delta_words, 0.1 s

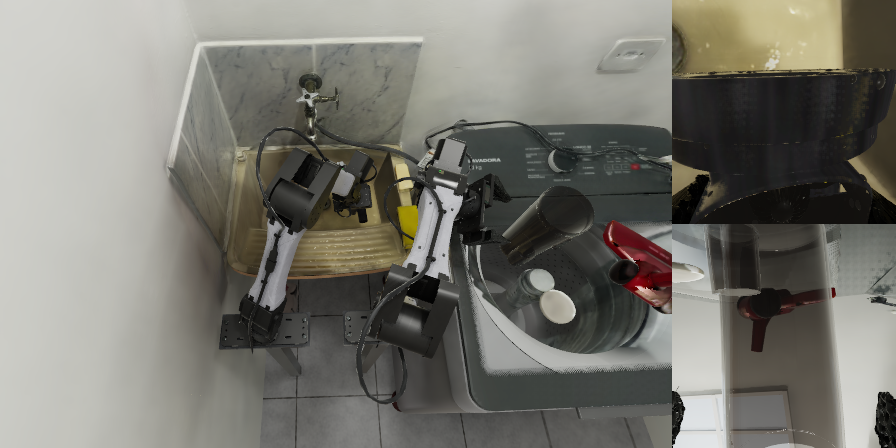R 355 656 358, 91 40 -13, 21 -15 97, 93. L 68 953 577, 17 93 34, 98 -20 4, 65. Camera 1088, 1 88 47, 100 -1 0

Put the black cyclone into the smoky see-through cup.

R left 8 down 14 away 2 tipaway 5 cw 2 tipleft 8 open 1 L right 21 up 64 away 13 tipaway 8 cw 7 tipright 10 close 35
